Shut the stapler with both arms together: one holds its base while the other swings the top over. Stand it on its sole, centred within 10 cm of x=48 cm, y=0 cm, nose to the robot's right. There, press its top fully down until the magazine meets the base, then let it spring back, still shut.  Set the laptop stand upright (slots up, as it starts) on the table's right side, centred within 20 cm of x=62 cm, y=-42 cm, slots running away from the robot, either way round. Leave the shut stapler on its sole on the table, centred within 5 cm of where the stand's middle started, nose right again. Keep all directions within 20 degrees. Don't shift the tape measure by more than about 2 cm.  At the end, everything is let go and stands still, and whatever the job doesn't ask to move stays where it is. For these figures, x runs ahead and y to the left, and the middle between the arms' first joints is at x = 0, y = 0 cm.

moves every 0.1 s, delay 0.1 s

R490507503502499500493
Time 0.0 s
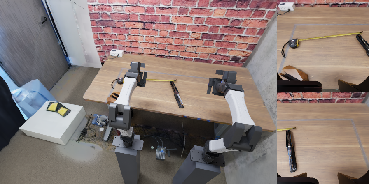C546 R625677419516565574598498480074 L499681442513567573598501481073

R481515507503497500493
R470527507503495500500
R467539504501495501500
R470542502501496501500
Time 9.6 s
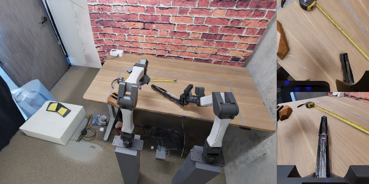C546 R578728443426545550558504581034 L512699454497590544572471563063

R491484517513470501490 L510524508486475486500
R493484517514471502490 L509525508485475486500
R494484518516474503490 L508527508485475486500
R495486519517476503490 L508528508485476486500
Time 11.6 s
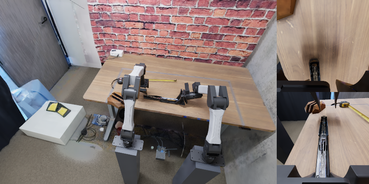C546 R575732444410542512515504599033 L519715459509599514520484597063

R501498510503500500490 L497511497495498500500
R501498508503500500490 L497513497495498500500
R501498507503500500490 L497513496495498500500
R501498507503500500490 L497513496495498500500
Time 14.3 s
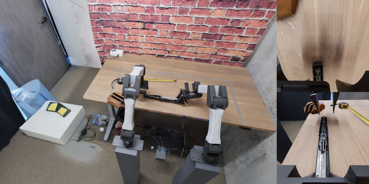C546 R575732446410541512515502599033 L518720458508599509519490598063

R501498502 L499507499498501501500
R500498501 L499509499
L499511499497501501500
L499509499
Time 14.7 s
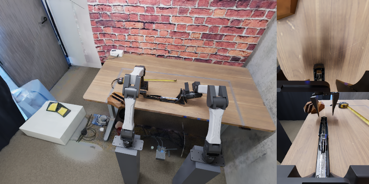C546 R575732446410541513515502599033 L518722458508600506519492598063

L500508499
L500507499498501501500
L499509499
L499511499497501501500
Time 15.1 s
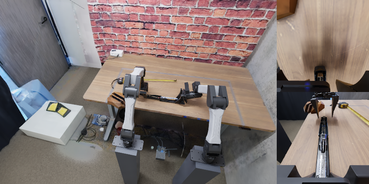C546 R575732446410541513515501599033 L518725458507600504519495598063

L499509499
L500508499
L500507499498501501500
L499509499
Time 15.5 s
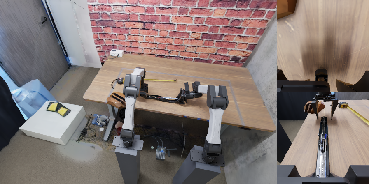C546 R575732446410541513515501599033 L518727457507600501519497598063

L499511499497501501500
L499508499
L500507500
L500507500499501501500
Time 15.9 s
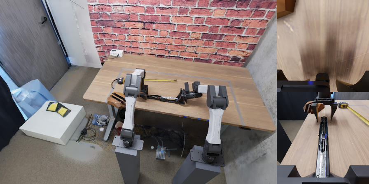C546 R575732446410541513515501599033 L518730456506600498519501598063

L499509499
L499511498497501501500
L499509499
L499509499
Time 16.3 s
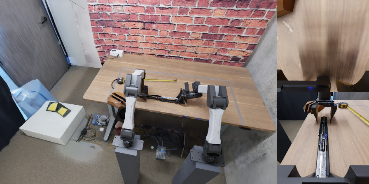C546 R575732446410541513515501599033 L518733456506600496519503598063

L500509499498501501500
L499511498497501501500
L500500500500500500500
hold
hold
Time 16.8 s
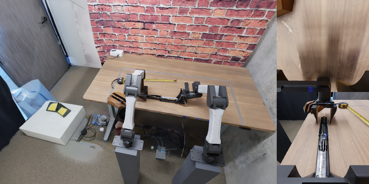C546 R575732446410541513515501599033 L518733456506600496518503598063

hold
L500501499500500500495
L500501499500500500495
L500500499499500500495
L500500499499500500495
L500500500500500500495
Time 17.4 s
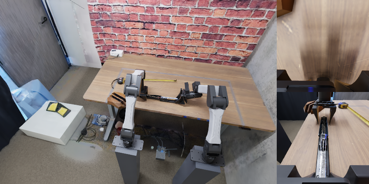C546 R575732446410541513515501599033 L518733456506600496518503598054

L500500500500500500495
L500500500500500500495
L500501500500500500495
L500500500500500500495
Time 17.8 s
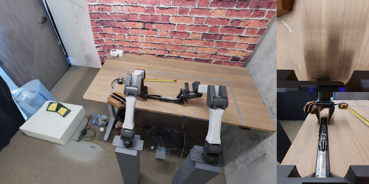C546 R575732446410541513515501599033 L518733456506600496518503598043

L500500500500500500495
L500500500500500500495
L500500500500500500495
L500501500500500500495
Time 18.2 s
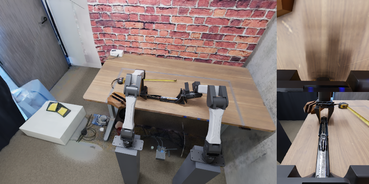C546 R575732446410541513515501599033 L518733456506600496518503598035

L500501500500500500495
L500500500500500500495
L500500500500500500495
L500500500500500500495
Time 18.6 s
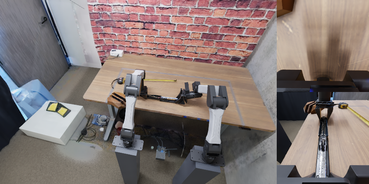C546 R575732446410541513515502599033 L518733456506600495518503598029

L500500500500500500495
L500500500500500500495
L499490500501501500508
L498479501
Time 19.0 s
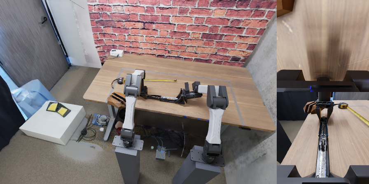C546 R575732446410541513515502599033 L518733456506600495518503598029

L502465501501502498500
L506453502502502497500
R503503501 L513447503503502493500
R504506501500501496490 L519443504505502488500
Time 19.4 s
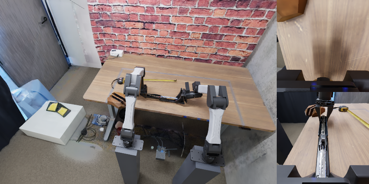C546 R574730446408537512514502599033 L517727454506599491517508598029

R504507501500501496490 L528443503505503484500
R504508501500501495490 L536442500504503480500
R503508500499501495490 L544443498504503477500
R503508500499500496490 L549446495503503475500
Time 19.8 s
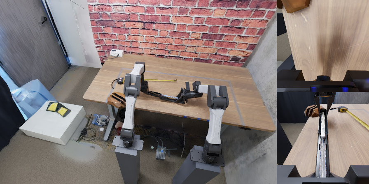C546 R575730447408538513515501599033 L522715455516598489515508599029

R502507499499500496490 L556450492502503474500
R500506499 L562453488502503474500
R497504500 L567462485502504477500
R494502499 L572469481501505481500
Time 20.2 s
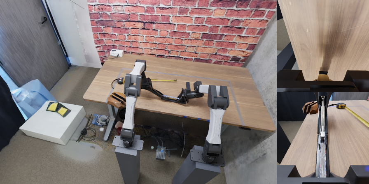C546 R578731447410541515517501599033 L531708455531594490514506599029

R493502499 L573482478501505486500
R491501498 L568494478500504491500
R490499498500497502490 L557506479499502495500
R489499498500497502490 L545517481
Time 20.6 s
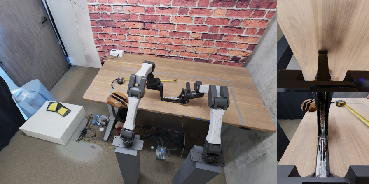C546 R579732447411543515518501598033 L549706453540591491519501598030

R489499498500497503490 L536527483498500503500
R490499498500498503490 L529534484498499506500
R490499498499498503490 L525539485498500508500
R490499497499498503490 L521543486498500509500
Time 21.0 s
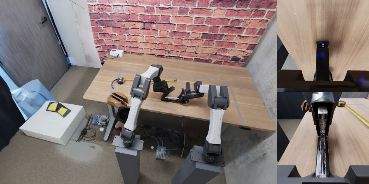C546 R579732447411543516517500599033 L563712450541591494518499598030

R490499497499498503490 L515541487497501510500
R490499496499498503490 L509539488498501510500
R491499497498498503490 L505536489498502509500
R492500497498499502490 L504533490499502508500
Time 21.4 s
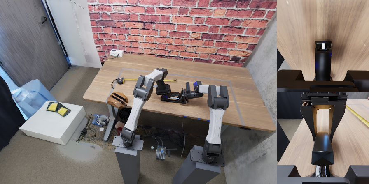C546 R578732447411543515516500599033 L567719449537593493517500599030

R493499497499499502490 L503530490499502507500
R493500497498499502490 L501527490499502507500
R493500497499498502490 L500525490499502506500
R493499497499498502490 L500524490498502506500
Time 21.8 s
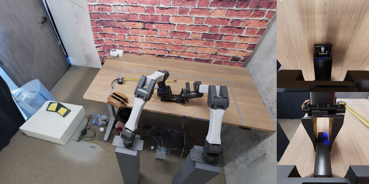C546 R578732447411543515517500599033 L568723449534594494517500599030

R493499497499499502490 L500525490498502506500
R493499498 L500525490498502506500
R493500498 L500523491499502506500
R493500497 L500521490499502505500
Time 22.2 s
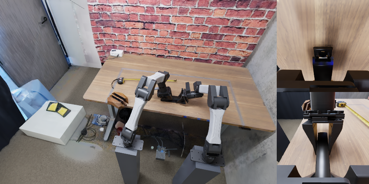C546 R578732447411543515517500599033 L569726448532594494517500599030

R493500497 L500519490498502505500
R493499497 L499518490498502505500
R493499497 L500518490498502505500
R493499497 L499518490498502505500
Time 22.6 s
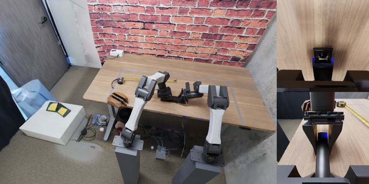C546 R578732447411543515517500599033 L569726449532595495517500599030

R493499497 L500518490498502505500
R493499497 L500518490498502505500
R494499497 L500518490498502505500
R494499497 L500518490498502504500
R494499497 L500518490498502505500
R494499497 L500517490498502504500
R494499497 L500517490498502504500
R494499497 L500517489498502504500
R494499497 L500517489498502504500
R495499497 L500516489498502504500
R495499498 L500516489498502504500
R495499498 L500516489498502504500
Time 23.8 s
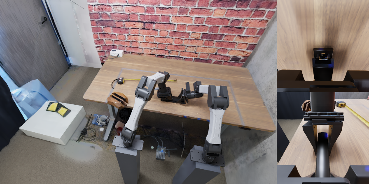C546 R578732447411542515517500599033 L569727449532595495517500599030

R495499498 L500516489498502504500
R495499498 L500516490498502504500
R495499498 L500516489498502504500
R495499498 L500515489498502504500
R495499498 L500515489498502504500
R498498500500499501514 L500505495499501502540
R500496501501500500500 L500495500501500500540
R504494504503501499507 L501489501502500498532
R514493508504503496493 L501483502503500498510
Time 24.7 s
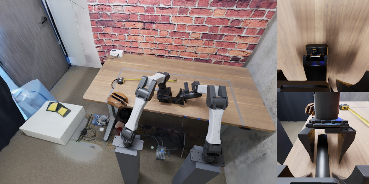C546 R573731445409539511513502599044 L568728448531595494517500599068

R518492510505504495506 L500471503506500496500
R520492510506504495509 L500459505508500494500
R520492510505505494511 L493447504510501495500
R520493510505505494507 L487436504511501495500
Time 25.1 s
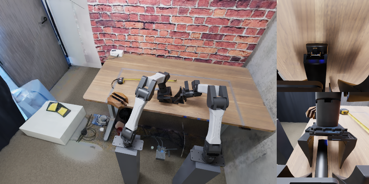C546 R572726446408538512513498599049 L568726448531595495517499599073

R520495509505505494500 L483436504511501496500
R520496509505505494507 L473444506511502498500
R520497509504504494507 L465452506511503500500
R520497508504505494505 L460455506511504502500
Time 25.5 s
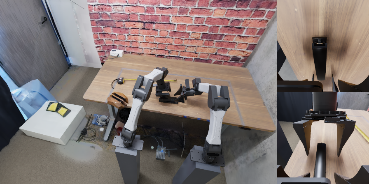C546 R572721447408537514513494599063 L562713448532595499517495598073

R520500508504505494500 L470462505510504501500
R520496510505505492511 L468468503510504502500
R519495508504505491511 L464471502510505503500
R520494508504506489505 L455472501509505505500
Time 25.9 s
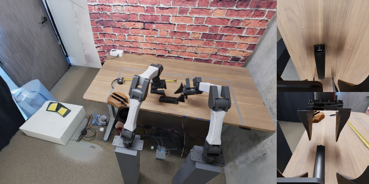C546 R572718447408537515513492599071 L553708449529596502519493598073

R520498509504506489500 L463475501509504504500
R519500509502507486500 L463477500509505505500
R520503508500508482500 L461479497508505506500
R520502509499509479500 L453478497508505507500
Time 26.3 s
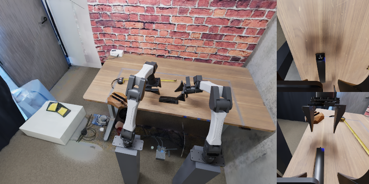C546 R572715447410540516513489599073 L542705450524597504521491597073

R522501512501508481500 L462479499508504505500
R524498516502509480500 L462479498508505506500
R526496517502510479500 L461479496507506507500
R525495516502510476500 L453479495508506509500
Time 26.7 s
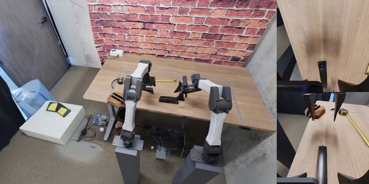C546 R571714445416552516514493599073 L529703450518598506524490596073

R524496516503509480500 L462479498508505507500
R525495517503509479500 L462479498508506507500
R527496516502510478500 L460480496507506508500
R527495516501510476500 L454478497508506509500
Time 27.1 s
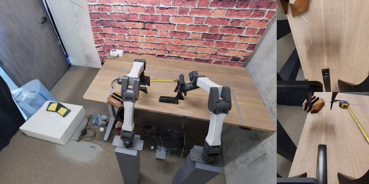C546 R571712445424563516515493599073 L517702450511599507528490596073

R526496516503509479500 L463477498508505508500
R527496517503509479500 L463476498508506508500
R528497515502510478500 L460476498508507509500
R527495515501510477500 L453474500509507510500
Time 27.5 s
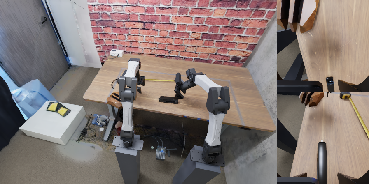C546 R570710445432572517517493598073 L507701449504600507531492595073

R526498516502509480500 L462473502509506508500
R527505516501509481500 L463471502510506508500
R529513515499509481500 L461470503510507509500
R529518514497509480500 L453470502509506510500
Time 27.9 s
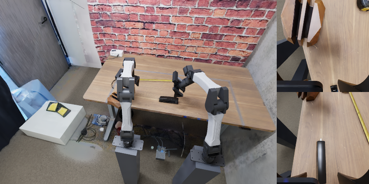C546 R570706445442579518519491598073 L495701449498600508535493594073

R527519515498507483500 L462471502509505508500
R527522514497507483500 L463472502508506509500
R527522514497507483500 L461472501508507509500
R527520515497507483500 L454471502508507510500
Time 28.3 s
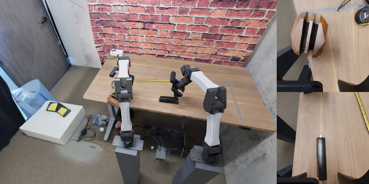C546 R571707445450585517520493598073 L484698449491599510538495592073

R526518514498506485500 L462475501507505508500
R526518514499506486462 L462475501506506509500
R526518514499506487462 L461477501505507509500
R525518513498505487476 L454477502505506509500
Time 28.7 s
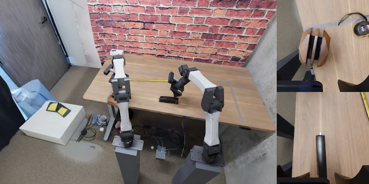C546 R571709445456589515522494597037 L471694449484598513542494591073

R525518513498505488500 L463482501504505508500
R524516513499504489507 L463486501502505507500
R524515513500504490500 L461486502501506507500
R524514513501504490500 L453485503502506508500
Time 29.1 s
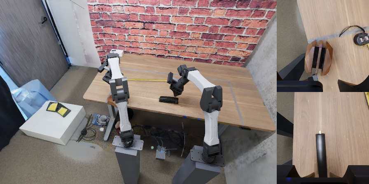C546 R571710445458590513522496597035 L459692450479597515544496590073

R524514513501504490500 L464486501502505507500
R523514513500504491500 L465485500502505507500
R523513513500504491500 L465485502502506506500
R523513513501504491500 L463485502502505506500
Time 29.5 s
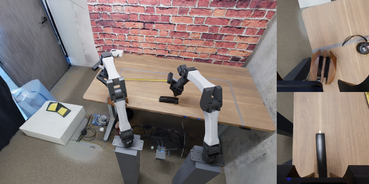C546 R571710445459590514522495597035 L449690450476596515546498589073

R523514512500504491500 L464486500501504505500
R524514512500504491500 L471487499501504505500
R524514512500503491500 L476487501502504504500
R523514512500503491500 L480488500502504504500
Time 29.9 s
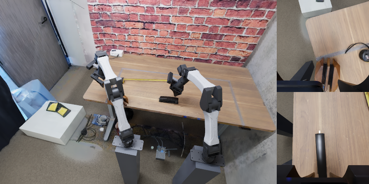C546 R571710445459590514522495597035 L439689451473595515548499588073

R523514512501503491500 L484488500502503503500
R523514513501503491500 L486489499502503503500
R523515512500503491500 L487489500502503503500
R523515512501503491500 L487489500502502503500
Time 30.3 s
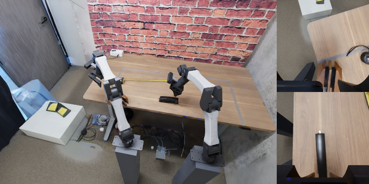C546 R571710445459590514522496597035 L435688451472595516549500587073

R523514512501503491500 L486489500502502502500
R523515512500503491500 L486489500502502502500
R523515512500503491500 L488490500502502502500
R523514512501503491500 L492490500502502502500
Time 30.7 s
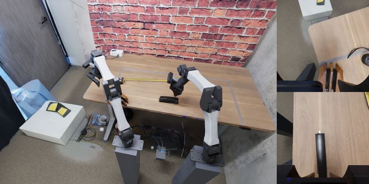C546 R571710445459590514522496597035 L433688451472595515550501587073

R523514512501503491500 L495490499502502502500
R524515512500503491500 L496490499503502502500
R524515512500503491500 L496491499503501502500
R523514512501503491500 L496491499503501502500
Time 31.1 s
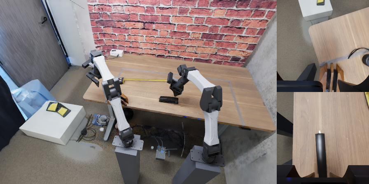C546 R571710445459590514522496597035 L432688451472595515550501587073

R523514512501503491500 L496491499503501502500
R524515512500503491500 L496491499502501502500
R524515512500503491500 L496491499502501502500
R524515512501503491500 L496491499503501502500
R523514512501503491500 L496491499503501502500
R524515512500503491500 L496491499502501502500
R524515512500503491500 L497491498502501502500
R523514512501503491500 L496491499502501502500
R524514512501503491500 L496491499502501502500
R524515512500503491500 L496491499502501502500
R524515512500503491500 L496490499502501502500
R523514512501503491500 L496491499502501502500
R523514512501503491500 L496492499
R524515512500503491500 L497493499
R524515512500503491500 L496493499
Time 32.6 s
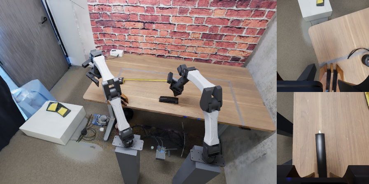C546 R571710445459590514522496597035 L432687451471594516550501586073

R523514512501503491500 L497493499
R523514512501503491500 L497493499
R524515512500503491500 L497493499
R524515512500503491500 L496493499
R524514512501503491500 L496493499
R522517511500503491473 L496493499
R520519509499502491473 L497493499
R519521508499501491486 L497493499
R518523507498500490508 L497493499
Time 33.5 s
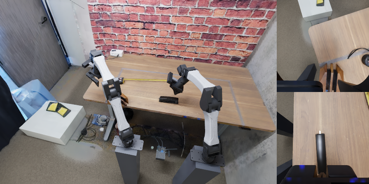C546 R571710445459590513522496597003 L432687451471594516550501586073

R520524507498500490500 L496493499
R521527507497501490500 L497493499
R522527507497501490500 L497493499
R523528506497501490500 L497493499
